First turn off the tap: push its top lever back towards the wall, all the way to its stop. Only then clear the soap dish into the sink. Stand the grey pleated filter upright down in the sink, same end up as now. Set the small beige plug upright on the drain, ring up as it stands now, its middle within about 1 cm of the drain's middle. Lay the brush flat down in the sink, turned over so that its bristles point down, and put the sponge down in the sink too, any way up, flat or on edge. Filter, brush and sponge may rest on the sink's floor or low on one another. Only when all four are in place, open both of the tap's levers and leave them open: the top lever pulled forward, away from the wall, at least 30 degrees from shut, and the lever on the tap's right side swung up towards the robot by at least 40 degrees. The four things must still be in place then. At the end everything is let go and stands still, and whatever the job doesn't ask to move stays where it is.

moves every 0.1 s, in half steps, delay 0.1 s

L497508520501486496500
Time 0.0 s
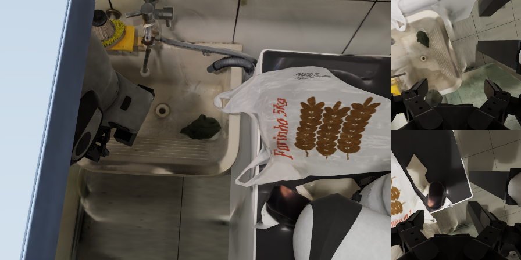C571 R567693272499600497464497407085e524606164 L462690316501600502463502407085e419606205

L494516540505474493500
L488534576506456489500
L486542595507442487500
L484548611508434484500
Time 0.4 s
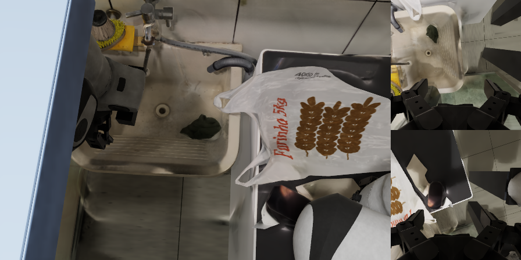C571 R567693272499600497464497407085e524606164 L459695329507599508494508401085e423603213

L485546614510430482500
L485546615510430482500
L485548615510430484500
L485548615508430484500
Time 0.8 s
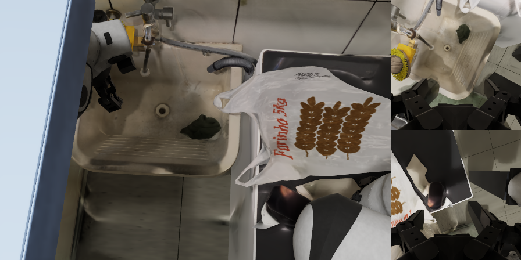C571 R567693272499600497464497407085e524606164 L455705352513597520546512412085e429599233

L485548615510430484500
L483546615510430484500
L485546615510430484500
L485544607509436486500
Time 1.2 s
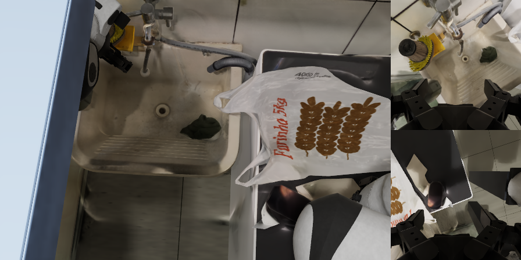C571 R567693272499600497464497407085e524606164 L451715376510594533586508449085e434601255

L485540603509440486500
L488534583507448487500
L488528570505458491500
L494518547504472495500
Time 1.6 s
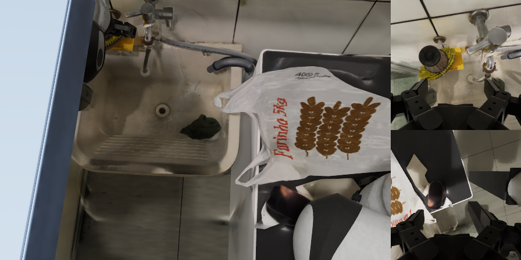C571 R567693272499600497464497407085e524606164 L449722394505591541599501486085e436607271

L494512534503480497500
L497506516501490498500
L500502506
hold
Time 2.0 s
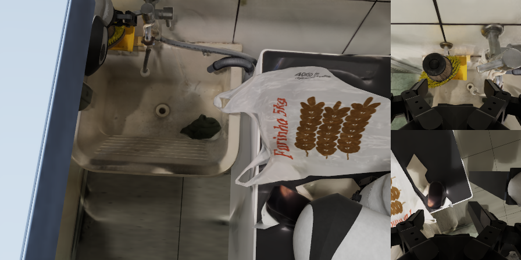C571 R567693272499600497464497407085e524606164 L448724398502591542600500494085e437609276

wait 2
L498510518
L497520537
L495528549
L497526544
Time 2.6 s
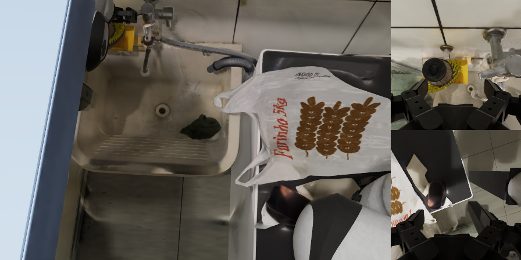C571 R567693272499600497464497407085e524606164 L447726404502591542600500494085e438612280

L499518527
L501502522
L504498512
L502498507
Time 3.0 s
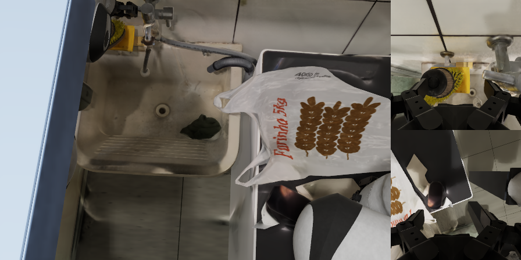C571 R567693272499600497464497407085e524606164 L447729407502591541600501494085e438615284

L502498507
L504498508
L504498508
L502498507
L502498507
L502498507
L483500500
L463502491
L445510487
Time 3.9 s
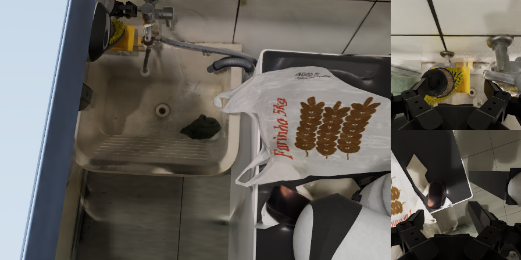C571 R567693272499600497464497407085e524606164 L444729407502591542600500494085e437615285

L448520484
L478538501
L492552516
L503548522
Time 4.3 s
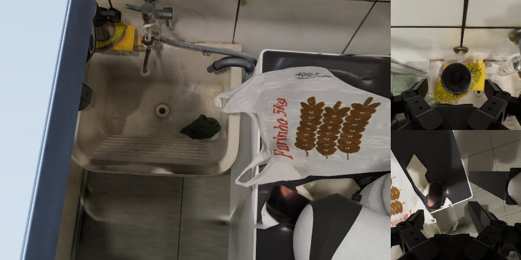C571 R567693272499600497464497407085e524606164 L437734406502591542600500494085e434615286

L502532518
L500510506
hold
hold
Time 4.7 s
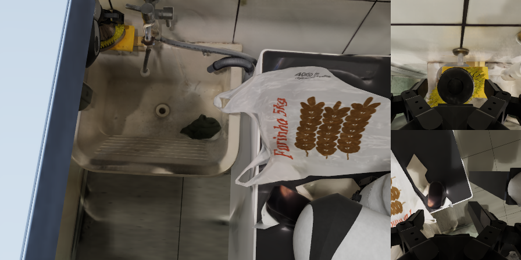C571 R567693272499600497464497407085e524606164 L437739409502591542600500494085e434620291

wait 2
L499502497500500500460
L499500497500500500460
L501498498500500500460
L500498500500500500460
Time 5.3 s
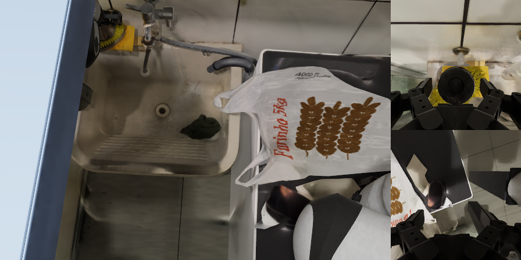C571 R567693272499600497464497407085e524606164 L437740409502591542600500494064e434620291

L501498498500500500460
L499500497500500500460
L499476497500500500460
L499450497500500500460
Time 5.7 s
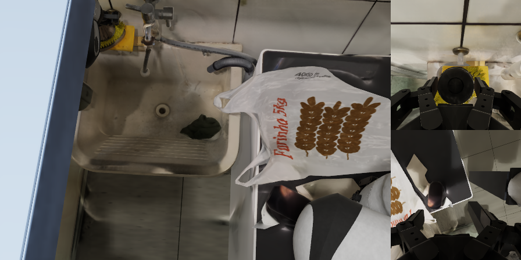C571 R567693272499600497464497407085e524606164 L437739409502591542600500494055e434618289

L499432491
L498434482500502500490
L499470460502510501490
L500498441504516499490
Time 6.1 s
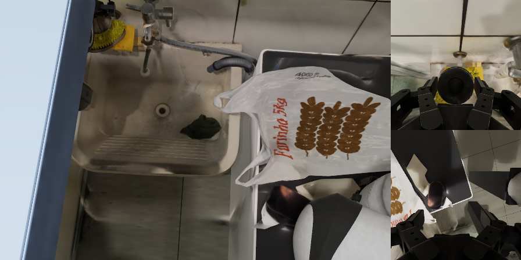C571 R567693272499600497464497407085e524606164 L437726405504590542600500491055e433613282

L499530406507522498490
L501540390507526498490
L501526424505518498490
L504530442505514498490
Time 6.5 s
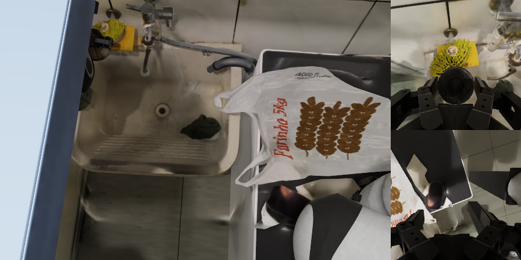C571 R567693272499600497464497407085e524606164 L437733385511589544597500476055e428609275

L506522470503510499490
L502548441503510499490
L503532456503508499490
L506568458501502498490
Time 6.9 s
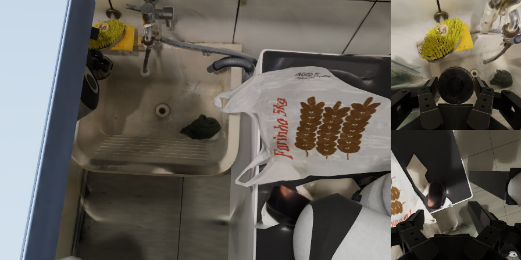C571 R567693272499600497464497407085e524606164 L438740377515588544595499469055e421611277

L508602460496496499490
L517636481494488500490
L511638506491480501490
L510632527490476503490
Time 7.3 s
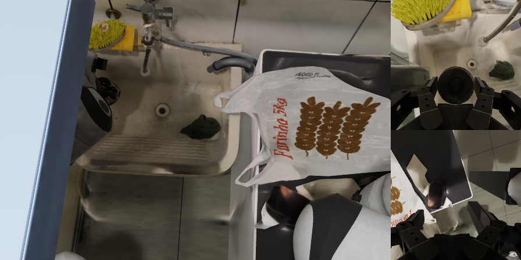C571 R567693272499600497464497407085e524606164 L439765370512591541597497477055e416623291

L516630527489476502490
L510634520488474504490
L509638522489474502490
L512634526490476503490
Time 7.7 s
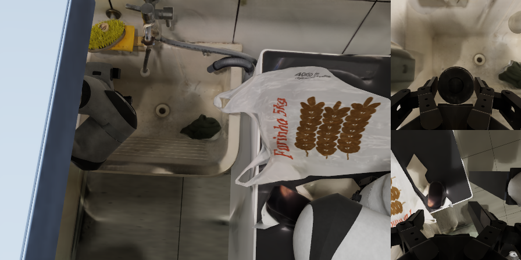C571 R567693272499600497464497407085e524606164 L442789373505594534600497493055e424642307

L511636523489476502490
L510632531490480503490
L517628542493484502490
L517618559499498502490
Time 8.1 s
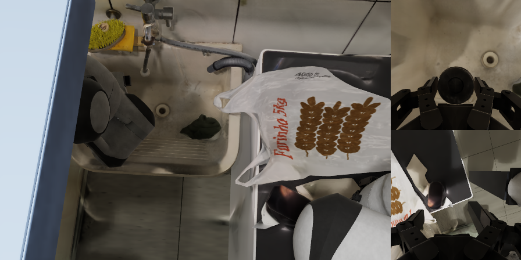C571 R567693272499600497464497407085e524606164 L446820378499596527599498511055e440668316

L516608576506512502490
L518582598513526500490
L516566603517536500490
L515540596517538500490
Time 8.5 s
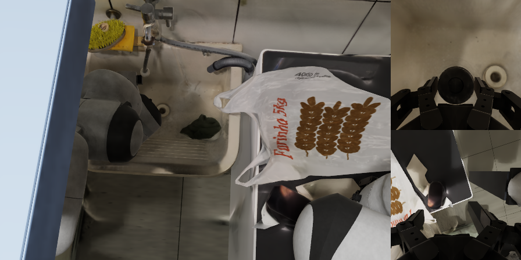C571 R567693272499600497464497407085e524606164 L449838394503595533600500493055e446691316

L514526586518534498490
L513514560513526498490
L512510543510520497490
L507506517504510499490
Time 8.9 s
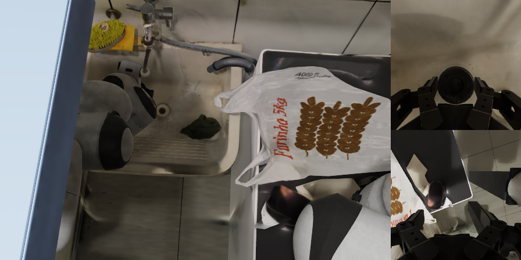C571 R567693272499600497464497407085e524606164 L452842407511591540596500473055e441703314

L503500510
hold
hold
hold
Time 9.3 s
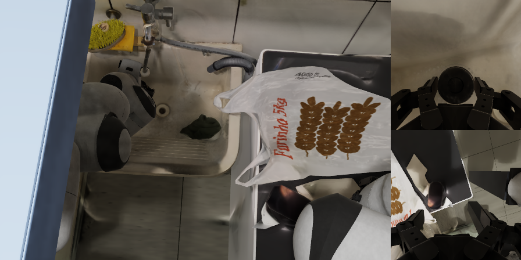C571 R567693272499600497464497407085e524606164 L452842408512591540596500472055e440705314

hold
L500498500500500500521
L500498500500500500521
L494486475496490501521
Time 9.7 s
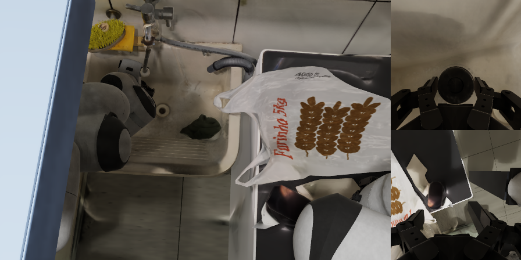C571 R567693272499600497464497407085e524606164 L452842408512591541596500472062e441702314

L488478451489478500515
L478456407482462502506
L473442384478452501500
L470420375480454502500
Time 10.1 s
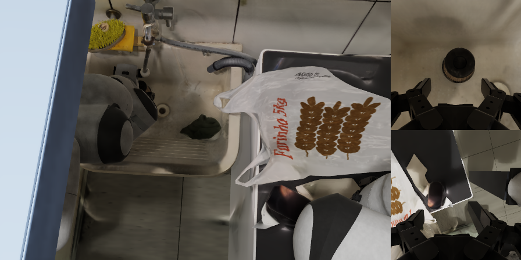C571 R567693272499600497464497407085e524606164 L448834393503594533600498498076e443688316

L473406384483462500500
L479382416489478500500
L488368432494490500500
L497358465504506499500
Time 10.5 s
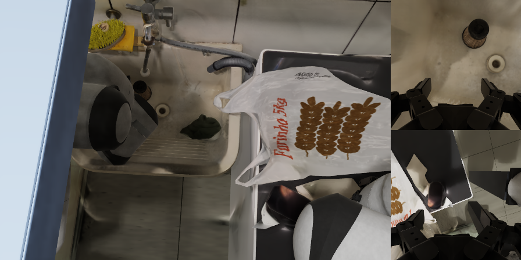C571 R567693272499600497464497407085e524606164 L443811375496597526599499517076e443661314

L502358482509518499500
L500358500513524500500
L501356503513528500500
L511354512513526500500
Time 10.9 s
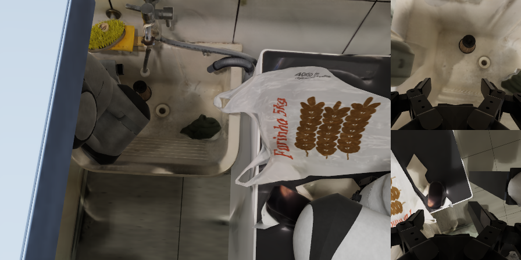C571 R567693272499600497464497407085e524606164 L443781375500594534600500501076e437636303

L507358517511524500500
L496366541507518498500
L493372555504512499500
L488392576499504502500
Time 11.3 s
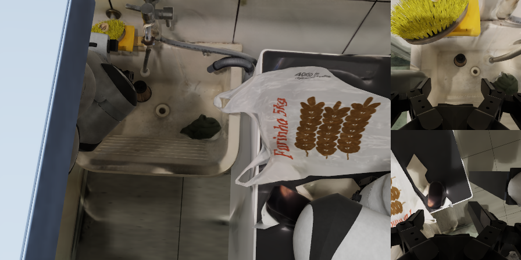C571 R567693272499600497464497407085e524606164 L443752383506591541599499488076e440618289

L485408586497498503500
L478436581495492502500
L478448575493492502500
L487474548493494502500
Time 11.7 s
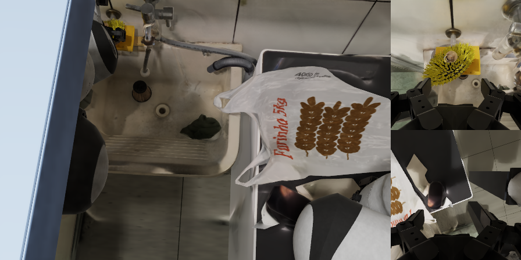C571 R567693272499600497464497407085e524606164 L440737398504592539600500492076e447615283

L495482538496496501500
L498494516
L499500504
hold
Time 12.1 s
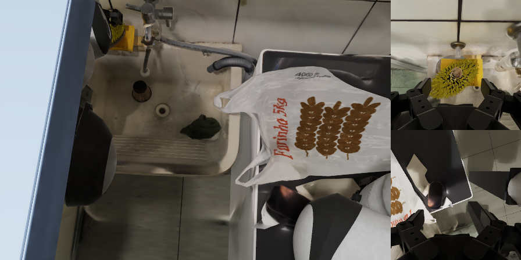C571 R567693272499600497464497407085e524606164 L438733404502593537600500494076e449617284

hold
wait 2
L501506503499514502472
L500510506500528500472
L497516514501542498476
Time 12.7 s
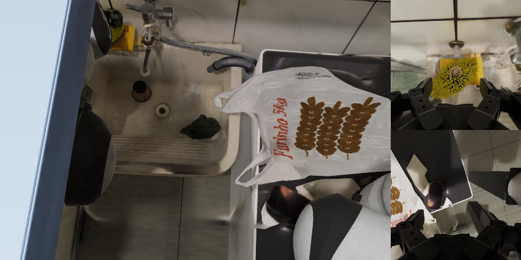C571 R567693272499600497464497407085e524606164 L439734404504593537599501487068e448617285

L496518518501552498485
L502518518501552498493
L504518518501550498500
L507522517501540498500
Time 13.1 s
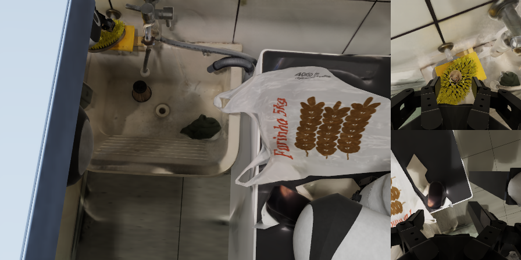C571 R567693272499600497464497407085e524606164 L439738407518593532586501449048e440620290

L506530519499530497500
L509532516501514498500
L510530514
L506516506
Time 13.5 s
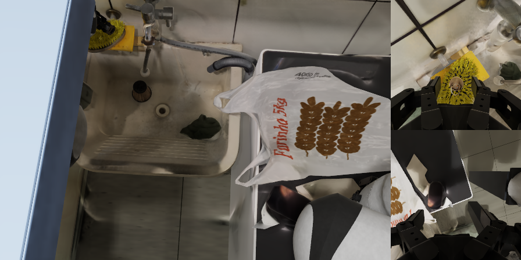C571 R567693272499600497464497407085e524606164 L440745410522593529579500439048e438624295

L503504503
L499496504
hold
hold
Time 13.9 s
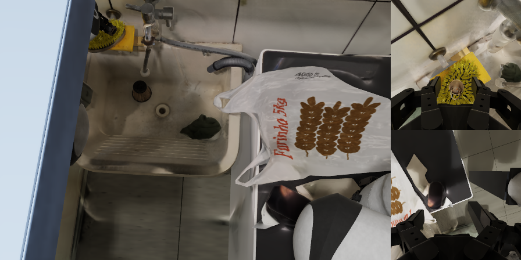C571 R567693272499600497464497407085e524606164 L440745410523593529579500439048e438625296

hold
hold
L500498500500502500460
L500498500500502500460
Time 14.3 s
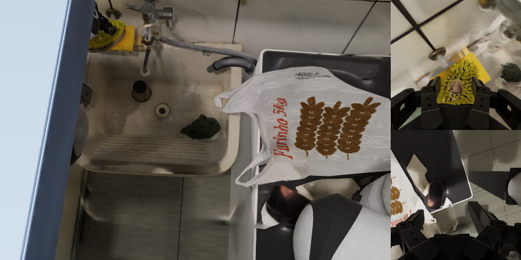C571 R567693272499600497464497407085e524606164 L440745410523593529579500438044e438625296

L500498500500500500460
L500500500500500500464
L501500498500500500473
L498500499500500500480
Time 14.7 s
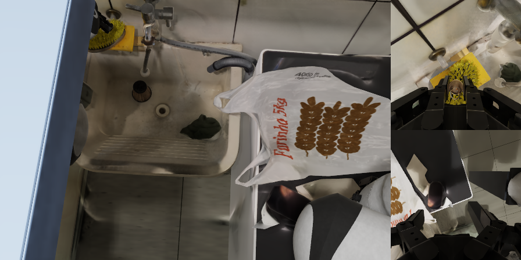C571 R567693272499600497464497407085e524606164 L440745410523593529578500438020e438624295

L499478491500498500480
L499456485500496500480
L508456467497482501490
L513476456497468501490
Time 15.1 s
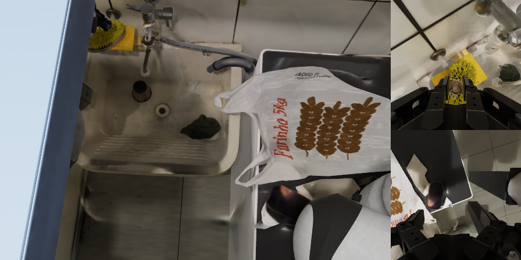C571 R567693272499600497464497407085e524606164 L440738407522593530582499443020e439621291

L527510442497446503490
L533522435497432503490
L537524430497430503490
L524512457499456504490
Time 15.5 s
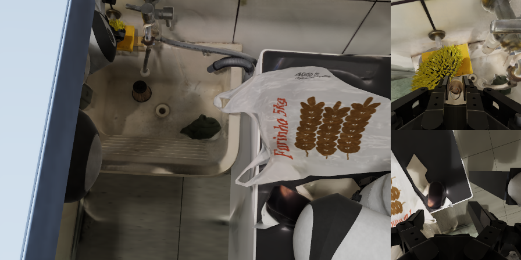C571 R567693272499600497464497407085e524606164 L447741395507594535599498484020e447616284

L516512461499458504490
L504506476497466501490
L527530454499454504490
L539546444501436503490
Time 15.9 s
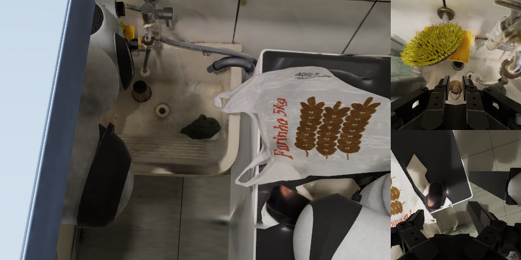C571 R567693272499600497464497407085e524606164 L451744387498594533599498514020e459617279

L526538456502456507490
L536560470506468506490
L530586475509460503490
L540628476514470509490
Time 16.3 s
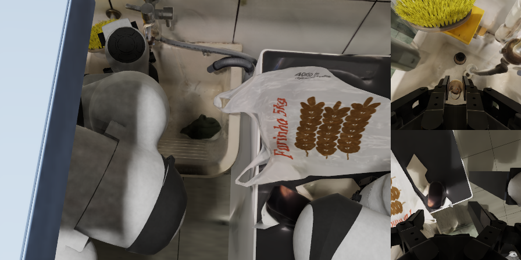C571 R567693272499600497464497407085e524606164 L457758378484593532589500546020e476627277

L560636485517486512490
L544630501516490508490
L532620507514490507490
L542628506513494507490
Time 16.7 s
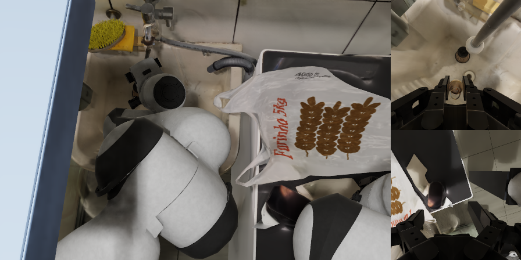C571 R567693272499600497464497407085e524606164 L467786375474588540585501553020e493652279

L540634506511494506490
L528632523506496502490
L521628535499498497490
L510620548492500493490
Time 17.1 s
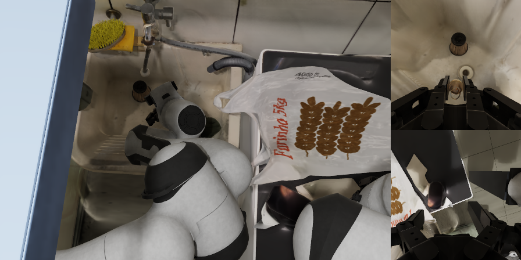C571 R567693272499600497464497407085e524606164 L473814376470586542583501556020e498679281

L507616553489502490490
L502596549487502489490
L499576544487504489490
L501548532490504492490
